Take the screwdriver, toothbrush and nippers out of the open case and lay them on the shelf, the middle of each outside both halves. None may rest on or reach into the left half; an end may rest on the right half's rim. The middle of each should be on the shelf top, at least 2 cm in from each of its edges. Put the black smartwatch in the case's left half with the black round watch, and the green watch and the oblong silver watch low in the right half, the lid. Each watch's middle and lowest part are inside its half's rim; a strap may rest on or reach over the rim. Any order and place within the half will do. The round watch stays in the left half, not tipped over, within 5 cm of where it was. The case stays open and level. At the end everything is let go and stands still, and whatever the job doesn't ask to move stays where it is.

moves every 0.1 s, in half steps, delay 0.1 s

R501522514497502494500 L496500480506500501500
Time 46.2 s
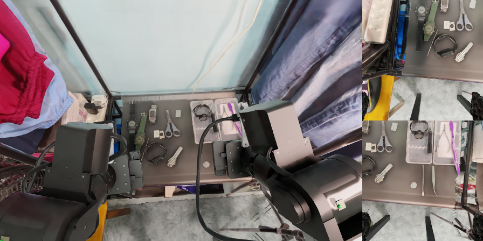C565 R530611290493588547599500515094 L461611280491589546599503513094

R499542530495504488500 L492500459510500501500
R500564546492506481500 L486498434518500500500
R505574561492508477500 L481486424526500500500
R504574565496508476500 L479482422530502501500
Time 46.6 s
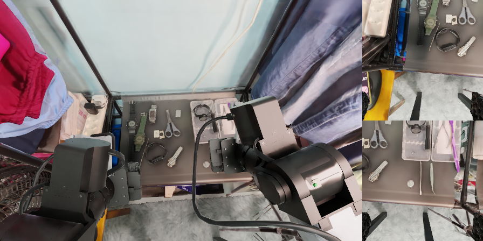C565 R530618293498591542599496514094 L460613273491588547599503513094

R506548551502506480500 L484486450522502502500
R506546551502506480460 L484492454520502504500
R507550555502506478460 L484496452520502504500
R507566561498508474460 L481502438520502504500
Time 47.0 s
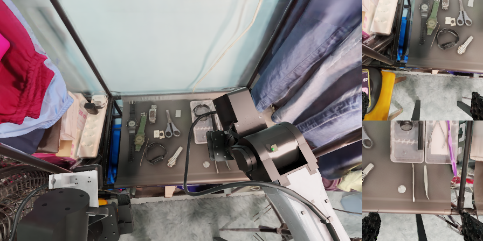C565 R530627300506592539599488512066 L458612263492582557599500513094

R508556547498506476467 L483490448520500504500
R508554547498506476477 L488488459518502504500
R510552549498508476493 L491496467512502503500
R509566557496508474500 L489506465510502503500
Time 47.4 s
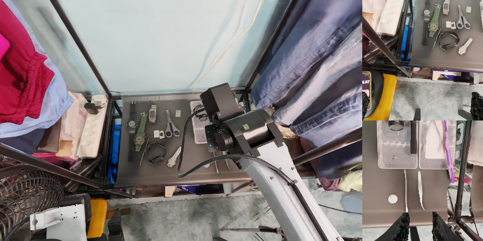C565 R530637307516593535597479511024 L456610254492575565599499513094

R508552545498508478500 L491502469508502503500
R508546547500508478500 L496500480506504503500
R508542551502508476500 L503500492502506502500
R507556559500508472500 L503502494
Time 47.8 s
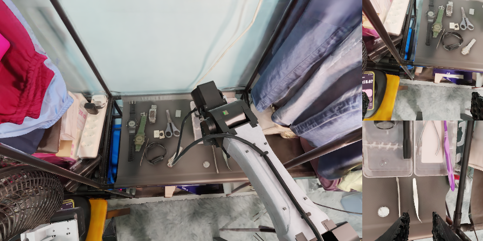C565 R530648313525592529595471511024 L454611250490573568599500515094

R506540551502506476500 L503502494
R506536551502506478500 L501502494
R507526553504508478500 L501502494
R505530555504508478500 L500502496
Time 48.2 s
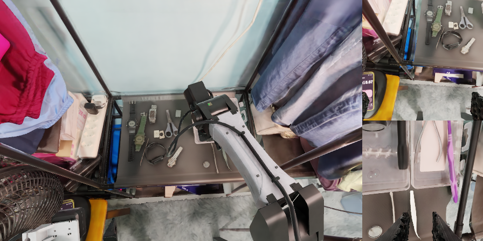C565 R530658319534591524592463511024 L455611250491573568599500513094

R508534545502508476500
R511524531502506480500
R509512529504504482500
R510506525503504484500
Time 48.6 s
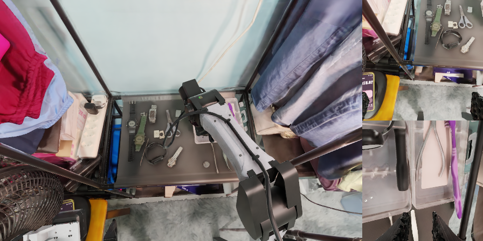C565 R530665325541589522590457509024 L455611250491573568599500512094

R508506525503504484500
R510510521501504484500
R510510519501504484500
R510508519501504486500
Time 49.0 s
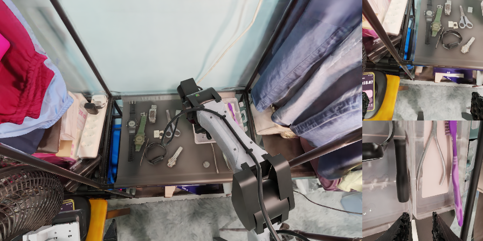C565 R530667328543588522588454509024 L455611250491573568599500513094

R511506517501504486500
R511504515501504486500
R511500509501504486500
R512498505501504488500
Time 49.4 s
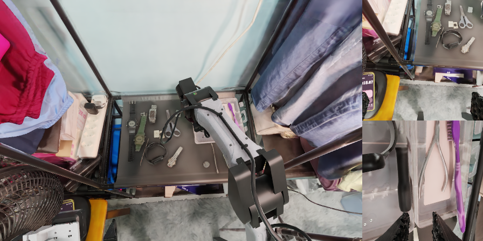C565 R530669330545587522588453508024 L455611250491573568599500513094

R512494503501504488500
R512494503501502488500
R512494501499502488500
R512494501499502488500
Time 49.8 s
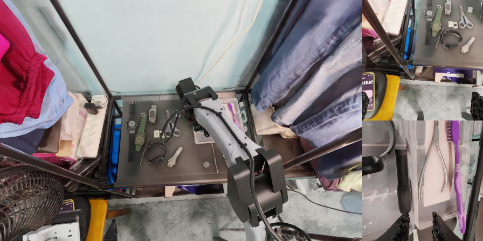C565 R530669331545586522587452507024 L455611250491573568599500513094

R510496499499502490500
R509498493497502492500
R505500492496500496500
R501500494
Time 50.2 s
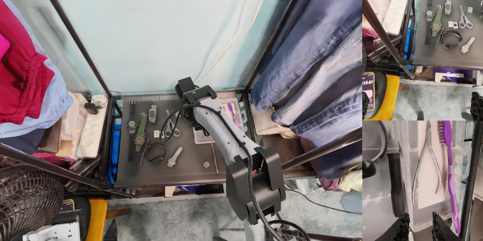C565 R532669331549584522585448506024 L455611250491573568599500513094

hold
hold
hold
hold
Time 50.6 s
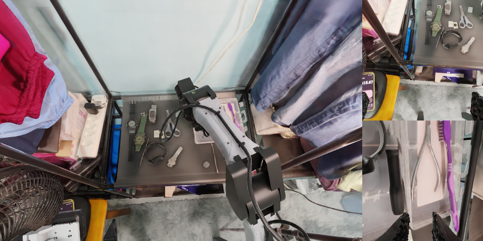C565 R532669331550584521585448507024 L455611250491573568599500513094

hold
R496516502
R491530505496500500500
R490544505
R487550507494498497500
R489538507
R491530509500500500500
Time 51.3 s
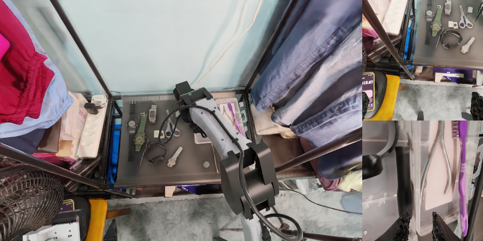C565 R531675330552584518584446510024 L455611250491573568599500513094

R493524513
R495522514502502502500
R495520514
R495518514504502502500
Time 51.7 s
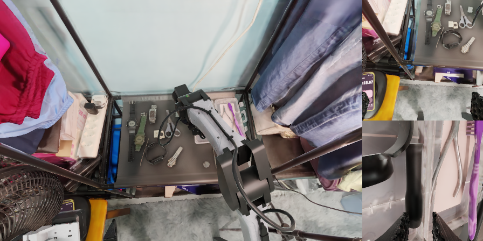C565 R531679330553584515583446512024 L455611250491573568599500513094

R495518512502502502500
R495520512
R495516512
R497510510
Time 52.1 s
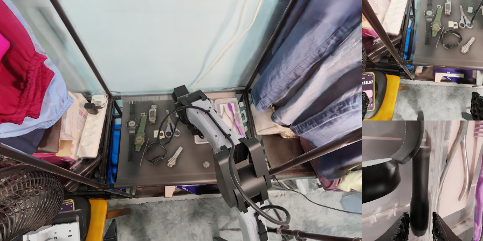C565 R530681330553584514583445512024 L455611250491573568599500513094

R497508510
R497506510
R497506510
R497506510
R497506510
R497506510
R497506508
R497506506
R498506504
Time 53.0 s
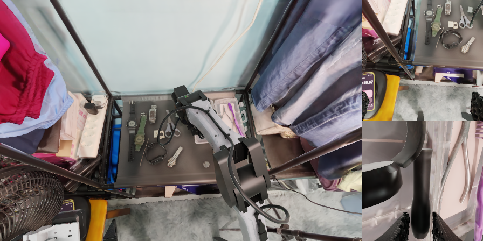C565 R530681331553583515583445512024 L455611250491573568599500513094

R498506502
R498506502
R498506500
R498506500
R496506500
R498506500
R498504500
R498504500
R498504498
R498504498498500500495
R498504500498500500495
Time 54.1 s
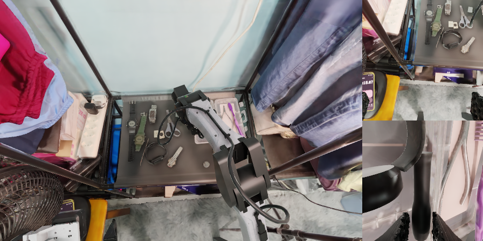C565 R530681331553584516583446511023 L455611250491573568599500513094

R498504498498500500495
R500502496498498500495
R500504496498498500495
R501504494496500502495
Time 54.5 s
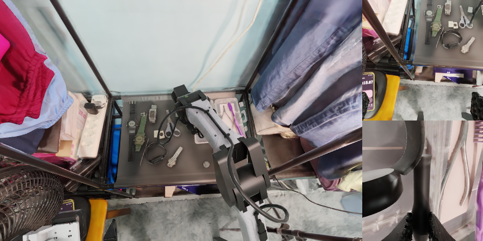C565 R530681332553583516583445511017 L455611250491573568599500513094

R501504494496500502495
R500504496498498500495
R498502496498498500508
R500502496
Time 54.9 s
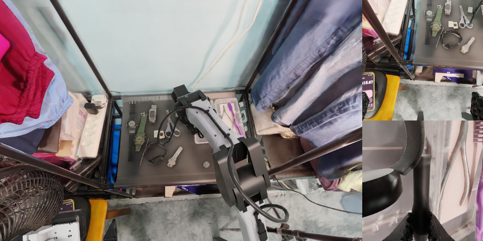C565 R530681332553583516583445511016 L455611250491573568599500513094

R500476496504500502500
R500450496508500505500
R500424496513498507500
R500400498519500510500
R500402500519498510500
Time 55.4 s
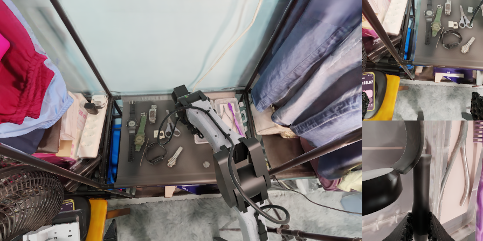C565 R530681332551584517584447510016 L455611250491573568599500513094

R504408502518500504500
R510422501514500499500
R512432501512500495500
R512434501512500495500
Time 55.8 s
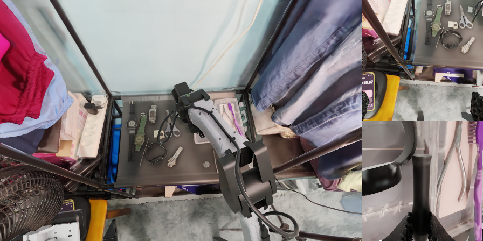C565 R528677332547586519587451509016 L455611250491573568599500513094

R512432501512498495500
R514434499510500495500
R514442499509500495500
R512462497505500492500
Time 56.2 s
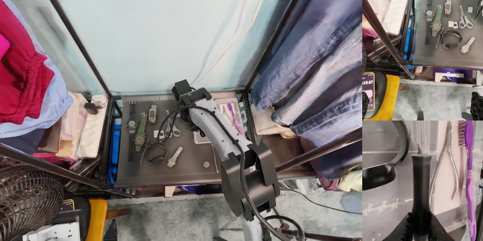C565 R528672332546586522587451507016 L455611250491573568599500513094

R510484497501500494500
R506496499
hold
hold
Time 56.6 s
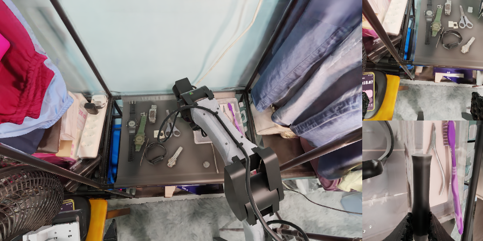C565 R530669332549584523586449506016 L455611250491573568599500513094

hold
R498500504
R498500504
R498500504
R496500504
R498500504
R498500504
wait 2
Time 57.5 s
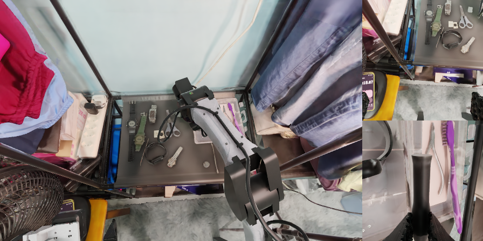C565 R530669332549584523586449506016 L455611250491573568599500513094

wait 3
R489486487500506504500
R478468472499514510500
R466462449499522514500
R452466425498528520500
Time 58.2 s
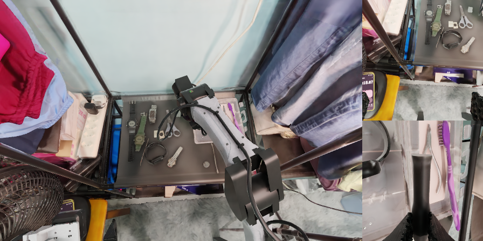C565 R529666331548584523586450503016 L455611250491573568599500513094

R444470409496530522500
R442474402498532524500
R447482399498534524500
R449494395496536522500
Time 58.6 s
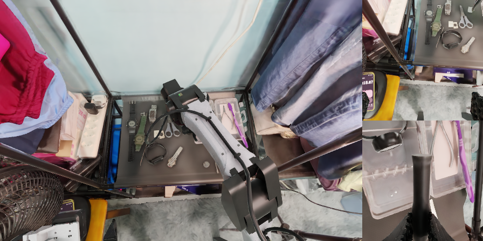C565 R520661322543588519590458493016 L455611250491573568599500513094

R469506415493528515500
R467516415491530515500
R466522411490532517500
R462522406490534519500
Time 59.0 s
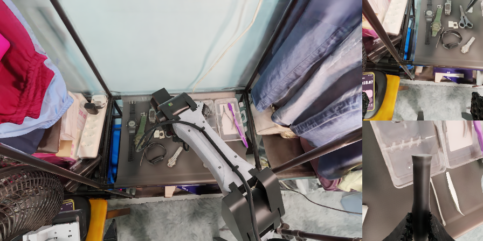C565 R513661313538591515592465482016 L455611250491573568599500513094

R463542414492536521500
R472560431494538524500
R481568448496536522500
R483566468495528516500
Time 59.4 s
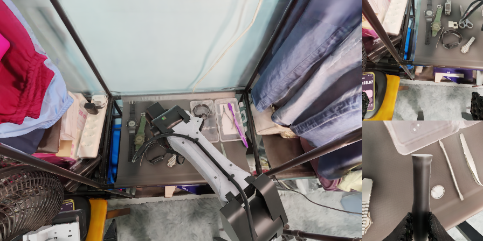C565 R509667302533594507591471470016 L455611250491573568599500513094

R482556482495518512500
R485552489493512505500
R493556483488508501500
R500556480486506497500
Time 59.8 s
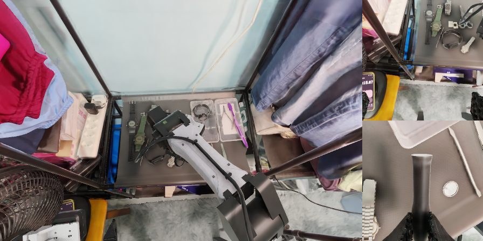C565 R507671302528596507590476462016 L455611250491573568599500513094

R500558478484506497500
R502554478484506497500
R502556478484506495500
R502556478484506495500
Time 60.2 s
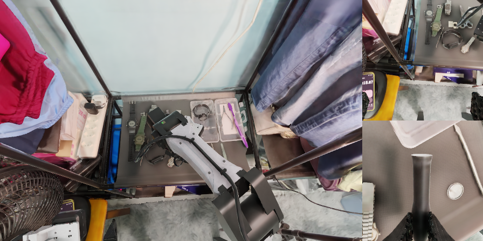C565 R507674301530595504589474463016 L455611250491573568599500513094

R502554478484506495500
R500548480486504497500
R500540482488504497500
R500536482488504499500
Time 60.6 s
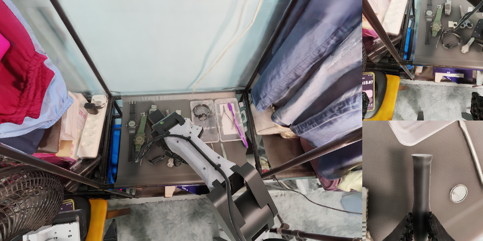C565 R508678301532595502588471463016 L455611250491573568599500513094

R500534482488504499500
R500532482490504499500
R500532482490504499500
R500532482490504499500
R500528482490504499500
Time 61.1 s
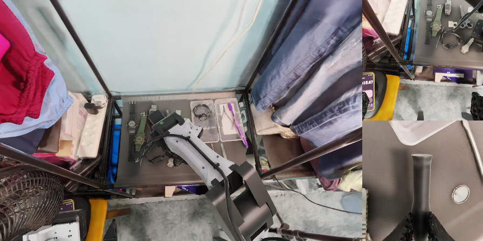C565 R507679301532595501588471463016 L455611250491573568599500513094

R501520484492504499500
R503512486
R503506490
R503502494
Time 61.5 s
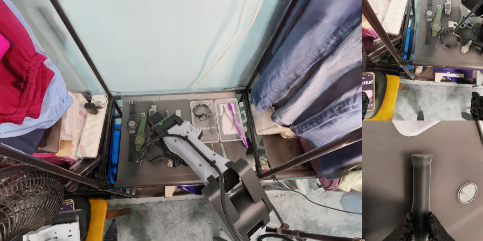C565 R507682299531595497588470462016 L455611250491573568599500513094

R503502494
R503502494
R503502494
R503502494
R503502494
R503502494
R503502494
R503502494
R503502494
R503502494498500498514
R503502494498500498511
R500500498500498500506
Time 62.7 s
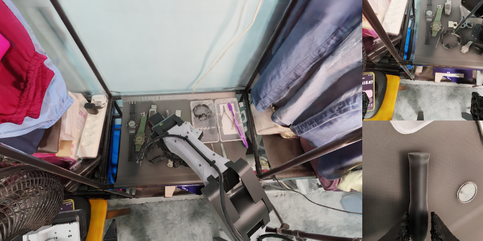C565 R508682299532595496587469462024 L455611250491573568599500513094

R498496504
R498496504
R498496504
R490474505507498507500
R483452509513498511500
R477430512517508516500
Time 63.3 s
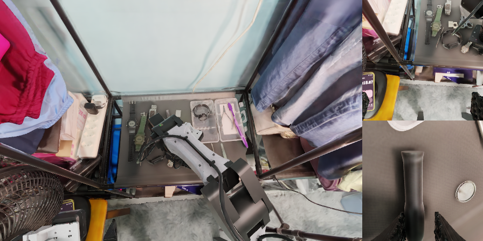C565 R508682298532594496587468462028 L455611250491573568599500513094

R472410518522518522500
R466398521526530524500
R462394521526540526500
R448408515526544526500
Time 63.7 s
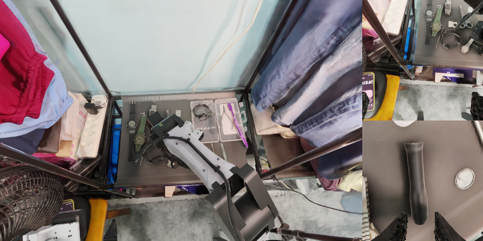C565 R505677298526596499585476453028 L455611250491573568599500513094

R441424507522546526500
R432440498522548526506
R426446499522548528506
R443450505518536524500
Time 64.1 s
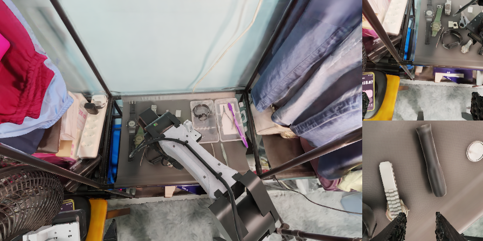C565 R497673297519598500574486435031 L455611250491573568599500513094

R444450515520534524500
R444450521522532524500
R440450523524530526500
R446452523522524524500
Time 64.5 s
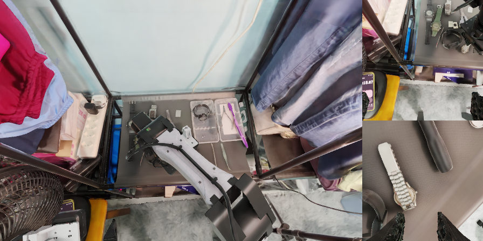C565 R492672295515599500563491423033 L455611250491573568599500513094

R450452526522520522500
R456452526520518522500
R456452526520516522500
R456452526520516522500
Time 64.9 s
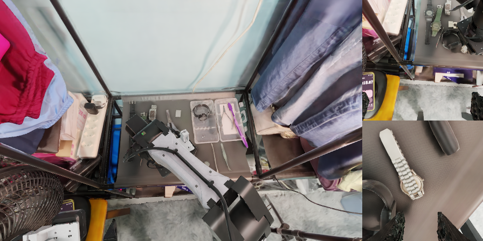C565 R488673294511599502555496417033 L455611250491573568599500513094

R456452526520514520500
R456452524520514520500
R460452525518510520500
R465450527517506518500
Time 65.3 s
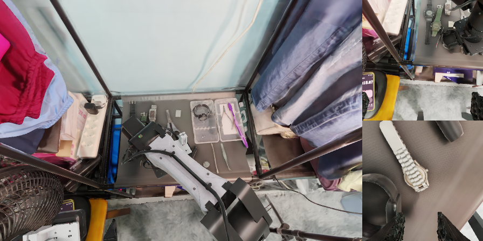C565 R485673294509599504549499413033 L455611250491573568599500513094

R471450528517504516500
R473452528515502515500
R475452528515500515500
R475452528515500515500
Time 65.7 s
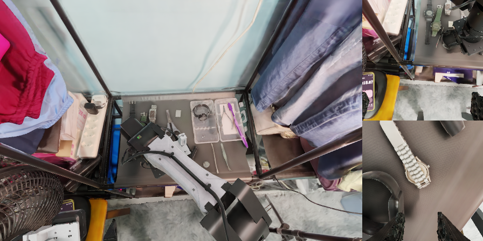C565 R484672294508600505547500412033 L455611250491573568599500513094

R480458524513500513500
R487466515511500509500
R493476509507500507500
R497488506
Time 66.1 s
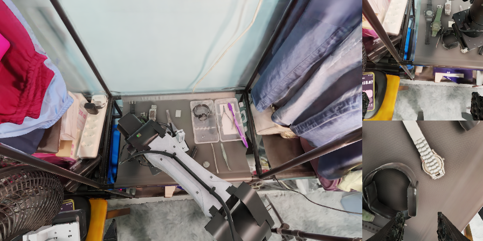C565 R481667297503599510547507412033 L455611250491573568599500513094

R500498504
hold
hold
hold
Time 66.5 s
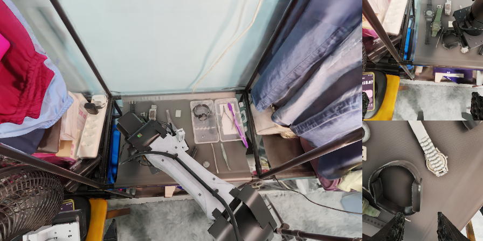C565 R481666297501599511547509412033 L455611250491573568599500513094

hold
R504502500
R504502500
R502502498
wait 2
R498516504496500496500
R491528507497500494500
R485542509495498493500
R487562509491500489500
R492578501487500485500
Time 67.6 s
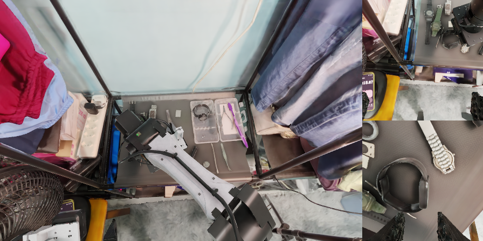C565 R479666299500599512547511412033 L455611250491573568599500513094

R496580500485500485500
R498568498487500487500
R498556498491500489500
R498548496491500489500
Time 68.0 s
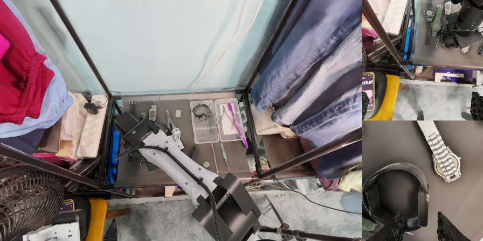C565 R478674299505600508547505412033 L455611250491573568599500513094

R498546496491500491500
R501542494493500491489
R505538490493500491489
R503534492493500491493
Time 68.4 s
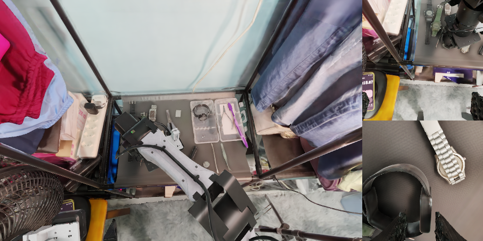C565 R478676300506600507547504412026 L455611250491573568599500513094

R503536492493500491500
R503534492493500491500
R503534492493500491500
R505530490493500493478
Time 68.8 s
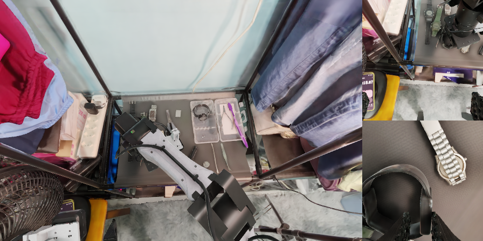C565 R478677300507600506547503412022 L455611250491573568599500513094

R503516492496500496478
R503504494498500498491
R503504494498500498491
R503504494498500498491
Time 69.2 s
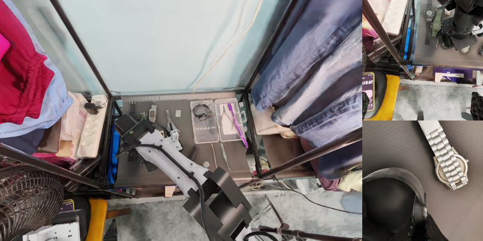C565 R478679299508600505547501412010 L455611250491573568599500513094

R503504494
R504504496
R502480496502498502491
R502454498505498507491
R502430498511498511491
R502406498515498515491
R502408498515500513491
R504424498511500511491
R508452497505500507491
R508468497
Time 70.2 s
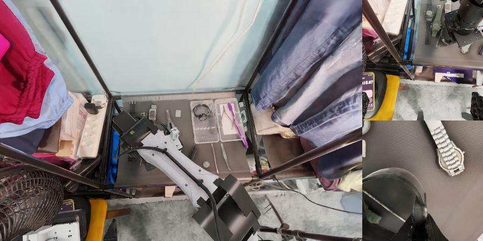C565 R477672300503599509547507412010 L455611250491573568599500513094

R508468499
R508468499504500504491
R506468499504500504491
R506474501
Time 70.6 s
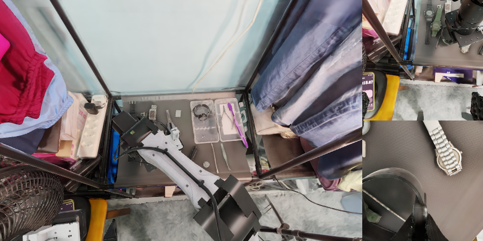C565 R477670299503599510547507412010 L455611250491573568599500513094

R506486501
R504500500
R502508498
R500506498
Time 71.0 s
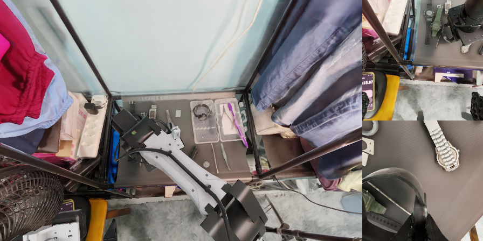C565 R477667299501599511547509412010 L455611250491573568599500513094

R500506500
R500504502
R500504502
R500504500
R498504500
R500504500
R500504500
R515488509502488498491
R532474519502476496491
R557466531503464494491
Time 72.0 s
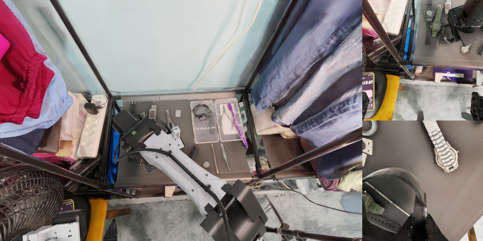C565 R478667299502599511550509414010 L455611250491573568599500513094

R575456541505458494491
R563458534506462497491
R563466534506460497491
R565478534506456497491
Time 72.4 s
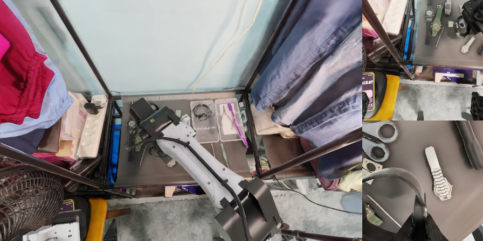C565 R488664305502599512562508422010 L455611250491573568599500513094

R559484531506460497491
R564484544508458499491
R562480552512454501491
R548480548514458503491
